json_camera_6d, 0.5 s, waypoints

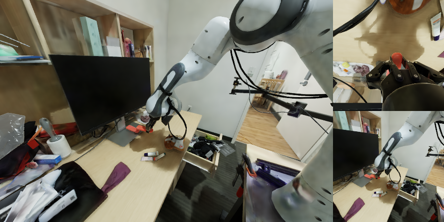R -118 127 736, -36 78 52, -35 40 -85, 36. Camera 520, 4 -89 -45
{"arm": {"position": [-0.118, 0.127, 0.736], "rotation": [0.865, 0.484, -0.130, -0.351, 0.399, -0.847], "gripper": 0.036}}

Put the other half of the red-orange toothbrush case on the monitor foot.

{"arm": {"position": [-0.217, 0.140, 0.723], "rotation": [0.790, 0.551, -0.268, -0.520, 0.371, -0.770], "gripper": 0.000}}
